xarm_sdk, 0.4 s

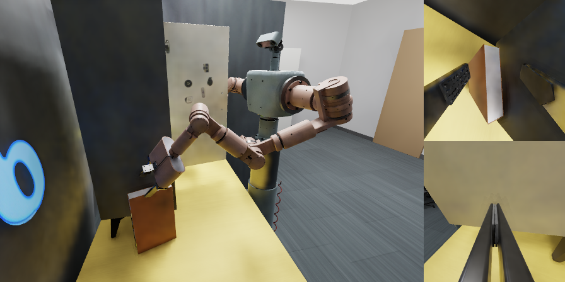R 316 -268 231, -17 96 -21, 98 18 -1, 0. L 675 222 312, 54 -38 -75, 11 -85 51, 80. Camera 675 925 722, -33 -88 -34, -94 35 0
right.set_servo_cartesian([316.4, -267.8, 230.9, -177.1, -77.7, 97.3])
right.set_gripper_position(0)
left.set_servo_cartesian([674.9, 222.0, 311.6, 145.9, -24.6, 22.9])
left.set_gripper_position(829)

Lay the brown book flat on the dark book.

right.set_servo_cartesian([316.5, -267.7, 230.7, -177.1, -77.7, 97.3])
left.set_servo_cartesian([686.2, 217.9, 292.1, 145.5, -25.1, 22.8])
left.set_gripper_position(840)
